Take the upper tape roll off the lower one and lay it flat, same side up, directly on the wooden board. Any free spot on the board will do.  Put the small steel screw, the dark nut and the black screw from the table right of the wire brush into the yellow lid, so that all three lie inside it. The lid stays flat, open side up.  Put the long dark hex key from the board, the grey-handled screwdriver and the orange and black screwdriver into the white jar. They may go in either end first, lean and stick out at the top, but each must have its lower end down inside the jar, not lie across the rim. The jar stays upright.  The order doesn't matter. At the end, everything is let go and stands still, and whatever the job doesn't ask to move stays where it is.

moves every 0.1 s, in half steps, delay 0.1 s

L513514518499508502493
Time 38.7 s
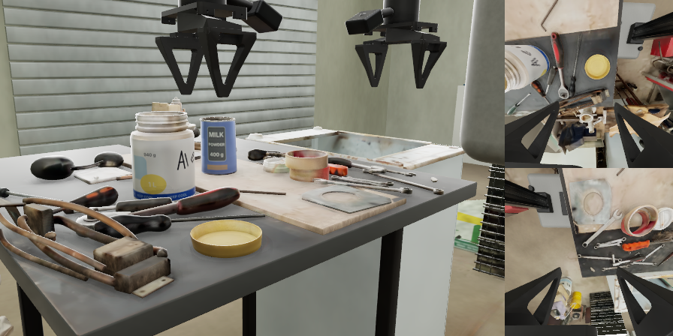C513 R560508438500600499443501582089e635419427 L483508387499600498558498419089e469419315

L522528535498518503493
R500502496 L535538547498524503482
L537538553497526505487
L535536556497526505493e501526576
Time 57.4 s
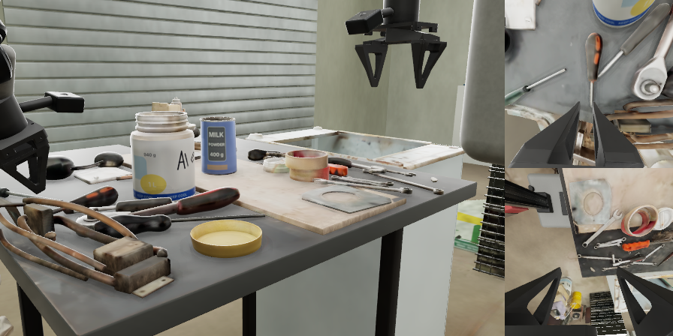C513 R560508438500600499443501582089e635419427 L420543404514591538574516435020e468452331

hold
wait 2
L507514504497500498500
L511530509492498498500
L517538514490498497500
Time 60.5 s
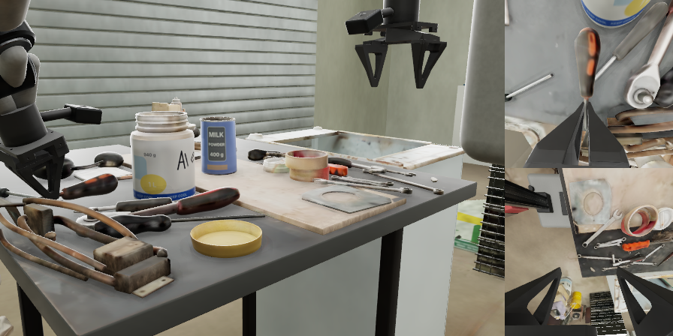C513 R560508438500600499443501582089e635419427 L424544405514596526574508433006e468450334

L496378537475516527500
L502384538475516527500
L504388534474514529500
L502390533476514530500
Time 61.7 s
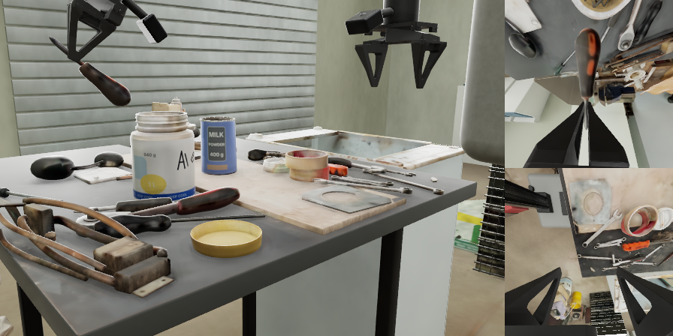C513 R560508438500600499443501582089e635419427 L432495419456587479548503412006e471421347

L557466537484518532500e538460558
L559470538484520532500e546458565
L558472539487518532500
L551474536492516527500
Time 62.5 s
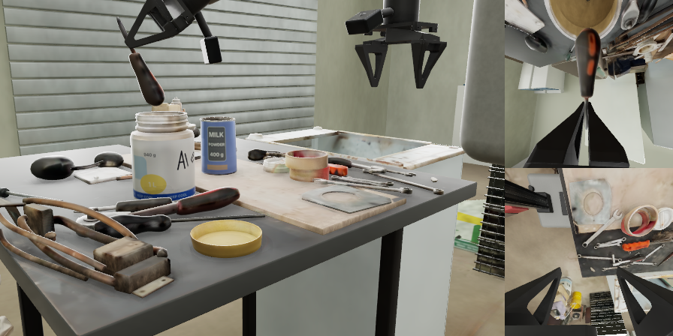C513 R560508438500600499443501582089e635419427 L450491426425561476530499405006e484413366

L521486521500506509500
L516492512500504509500
L510496503498504508500e529486521
L510496506498504508500e533482523
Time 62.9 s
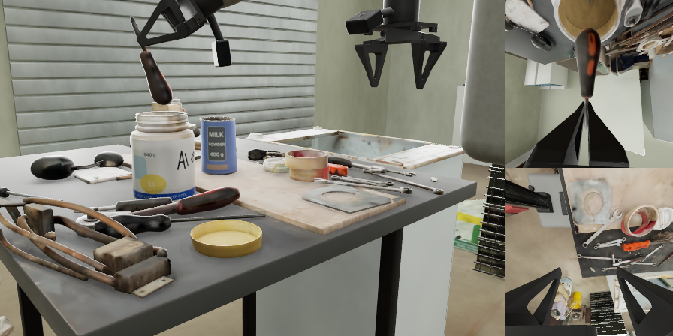C513 R560508438500600499443501582089e635419427 L454490429421557478527500404006e488411370

L515488515501504507500
L515490515501504507500
L509494509
L502496501e519488511
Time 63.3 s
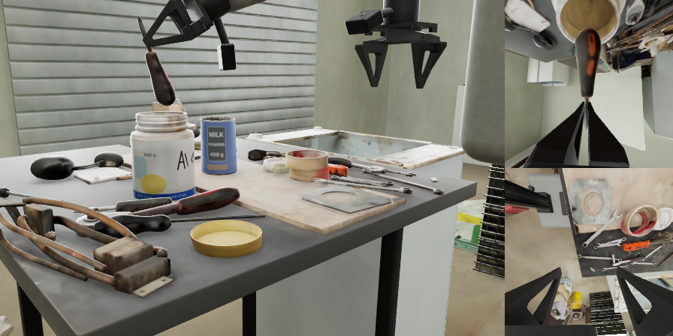C513 R560508438500600499443501582089e635419427 L456490430418553479524499403006e493410373

L500496500e517486507
L500492504
L501492507
L500492504
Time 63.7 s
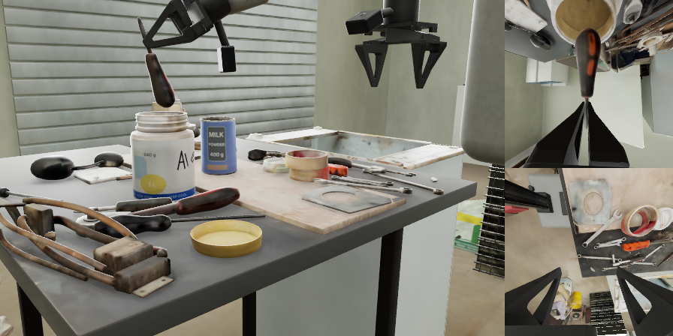C513 R560508438500600499443501582089e635419427 L456490429418552478525498403006e495409375

L499494502
L501496503
hold
hold
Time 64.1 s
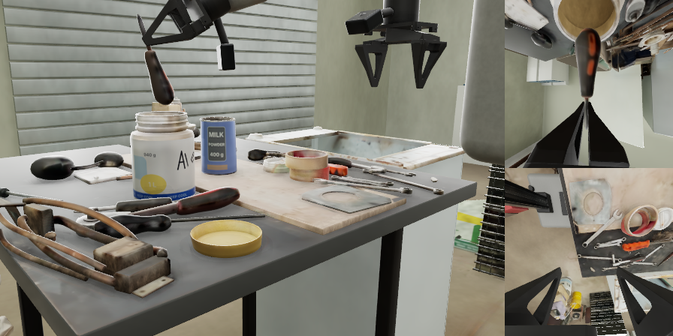C513 R560508438500600499443501582089e635419427 L456489430417552478525499403006e495409375

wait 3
L500518500
L502534501
L503560502
L507580499
L507582499e511556522
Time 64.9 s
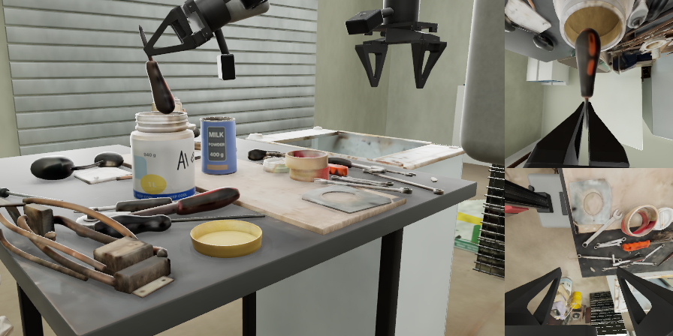C513 R560508438500600499443501582089e635419427 L456493431417552479525501403006e495412376

L507574499e513550518
L510556499
L508546498
L510544499
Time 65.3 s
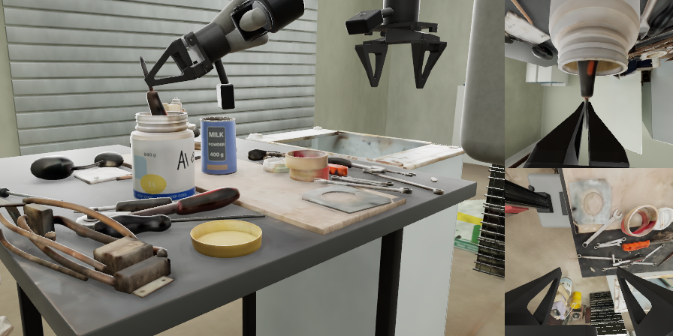C513 R560508438500600499443501582089e635419427 L455506432417551478526501403006e497422380

L512544500497504496500
L514536499497504496500
L503522499
L498518499
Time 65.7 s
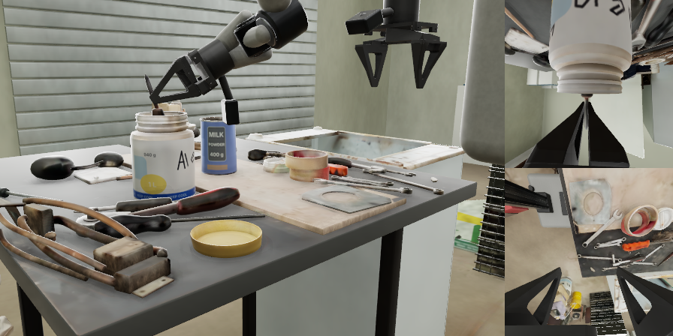C513 R560508438500600499443501582089e635419427 L457512431418552479525500403006e498427381

L500516500
L505520496
L504518497
L501518498
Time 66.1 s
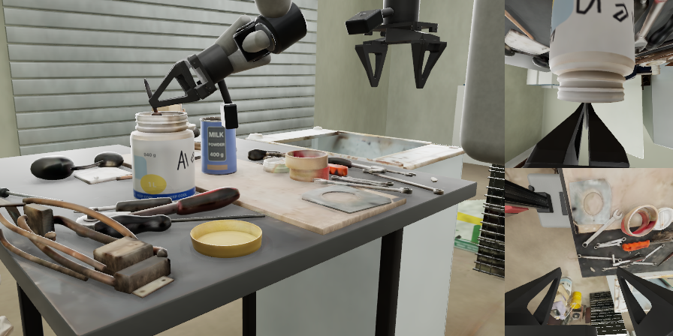C513 R560508438500600499443501582089e635419427 L457514432418552479525500403006e498429381

L501516498
L501512498498502499516
L501508498498502499516
L501506498497502501512
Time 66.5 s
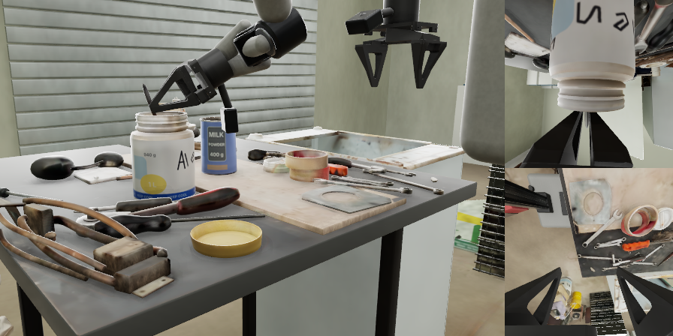C513 R560508438500600499443501582089e635419427 L457516432417552479525500403014e498430381

L502504497
L502506497
L502506497
L502504497
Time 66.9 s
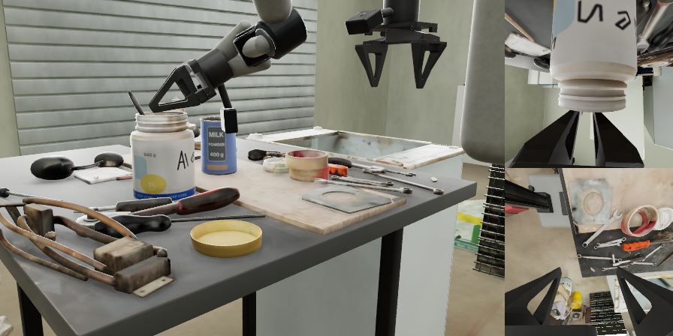C513 R560508438500600499443501582089e635419427 L457516432417552480524500403020e498430381

hold
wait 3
L504480500
L508460502
L511426504503500499500
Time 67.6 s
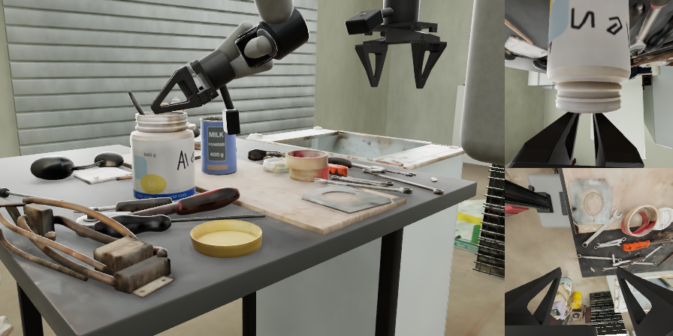C513 R560508438500600499443501582089e635419427 L458515432417552480523499403020e498429381

L508404502505498498500
L487432482512498484500
L472470468518500471500
L451500448519500467500
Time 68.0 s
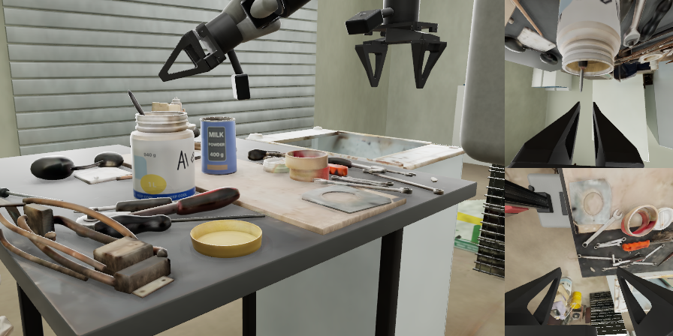C513 R560508438500600499443501582089e635419427 L461503432420557483521500402020e496417378

L449516439517500466500
L457520446518502464500
L461522451520504465500
L462530449517502466500
